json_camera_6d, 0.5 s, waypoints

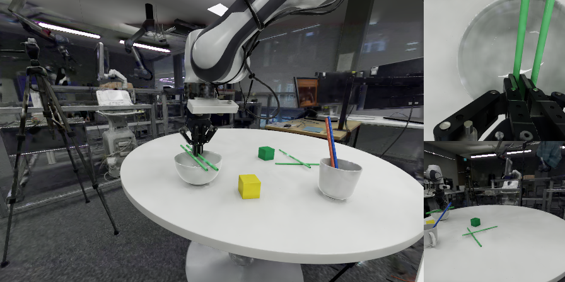R -47 37 546, -4 96 29, -89 9 -44, 8. Camera 271, 1 -97 -26
{"arm": {"position": [-0.047, 0.037, 0.546], "rotation": [0.447, 0.281, -0.849, -0.893, 0.093, -0.440], "gripper": 0.008}}

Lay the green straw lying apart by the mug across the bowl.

{"arm": {"position": [-0.035, 0.035, 0.537], "rotation": [0.432, 0.283, -0.857, -0.902, 0.108, -0.419], "gripper": 0.007}}
